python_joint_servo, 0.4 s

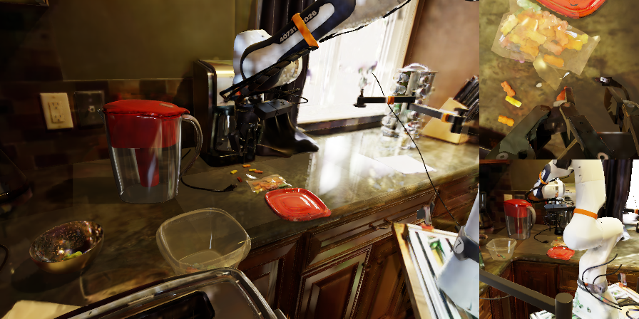R joints -2 12 -11 -116 1 129 6, 574 -134 103, -1 -2 -100, 35 94 -3, 40. Camera 345 594 409, 30 -88 -38, -94 -34 4
arm.servo_j([-0.028, 0.211, -0.201, -2.030, 0.024, 2.256, 0.106])
arm.gripper.move(0.040)

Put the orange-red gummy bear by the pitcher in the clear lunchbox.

arm.servo_j([-0.077, 0.337, -0.200, -1.926, 0.089, 2.281, 0.040])
